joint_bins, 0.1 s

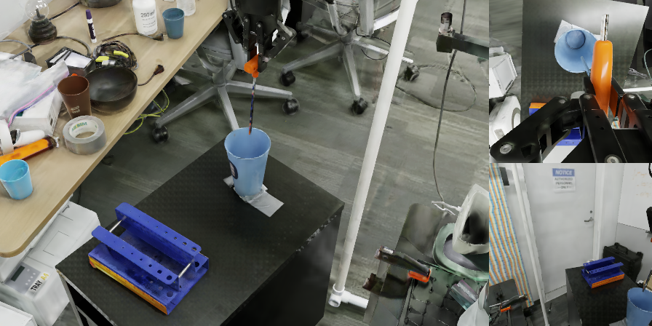R joints 1 0 -19 -117 1 118 -101, 527 -164 326, 0 1 -100, -99 14 0, 19. Camera 165 617 985, 30 -61 -73, -90 -44 0

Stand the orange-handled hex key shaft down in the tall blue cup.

129 128 127 128 128 128 128 0
